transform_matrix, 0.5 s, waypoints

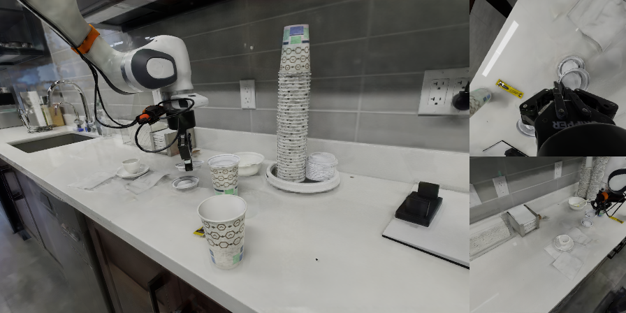R 559 -73 90, -1 -3 -100, 73 68 -3, 9. Camera 126 -581 332, 75 58 -32, 59 -81 -7
matrix: -0.679 0.734 -0.010 0.559 0.734 0.679 -0.031 -0.073 -0.016 -0.028 -0.999 0.090; gripper: 0.009

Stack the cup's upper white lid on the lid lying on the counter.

matrix: -0.695 0.719 -0.002 0.567 0.719 0.695 -0.001 -0.066 0.000 -0.002 -1.000 0.090; gripper: 0.000
